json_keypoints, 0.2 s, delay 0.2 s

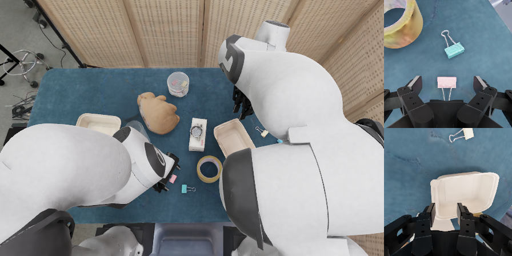R 499 -173 138, -37 13 -92, -85 -44 29, 34. L 252 74 27, -20 -38 -91, -91 42 3, 81. Camera 139 -8 856, 37 2 -93, 5 -100 0
{"right": {"points": [543.9, -188.4, 248.0, 522.4, -161.5, 129.9, 476.1, -185.1, 145.4]}, "left": {"points": [276.0, 119.3, 135.3, 206.4, 95.2, 28.1, 297.8, 53.4, 25.3]}}

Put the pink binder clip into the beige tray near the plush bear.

{"right": {"points": [537.0, -185.6, 249.7, 523.0, -154.4, 129.6, 463.7, -185.3, 148.5]}, "left": {"points": [276.0, 119.3, 135.3, 224.6, 86.8, 27.6, 279.6, 61.6, 25.9]}}
